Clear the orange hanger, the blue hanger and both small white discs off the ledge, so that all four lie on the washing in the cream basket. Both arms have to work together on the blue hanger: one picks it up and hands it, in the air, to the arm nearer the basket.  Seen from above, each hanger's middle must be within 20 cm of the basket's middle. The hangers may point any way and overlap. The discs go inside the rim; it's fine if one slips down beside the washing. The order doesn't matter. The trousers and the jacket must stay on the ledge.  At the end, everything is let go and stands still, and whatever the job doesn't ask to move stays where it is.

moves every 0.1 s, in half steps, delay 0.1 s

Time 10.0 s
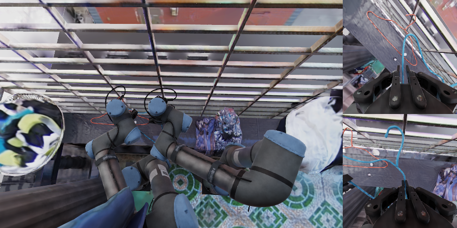C575 R476765309499600500600501507005 L432765311496600503569501572020

L500506500
hold
L500504500500500500494
L500502500500500500494
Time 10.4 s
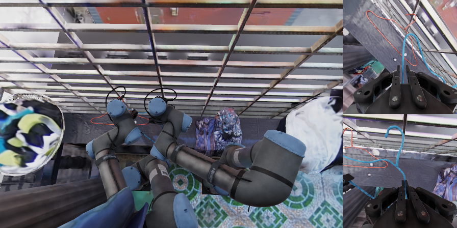C575 R476765309499600500600501507005 L432766311496600503569501572020

L500502500500500500481
L500500500500500500486
L500500500500500500487
L500500500500500500495
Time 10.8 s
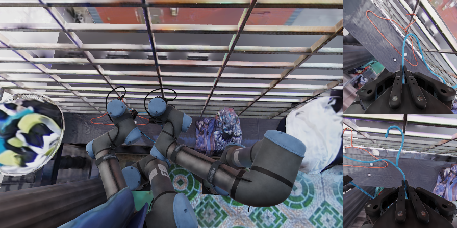C575 R476765309499600500600501507005 L432766311496600503569501572005

hold
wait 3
R500500500500500500526
R499500502500500500526
R500500500500500500526
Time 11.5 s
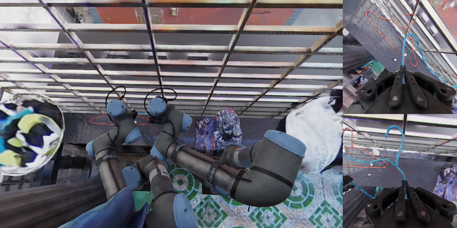C575 R476765309499600500600501507010 L432766311496600503569501572005

R500500500500500500514
R500488500
R500476500
R500466500
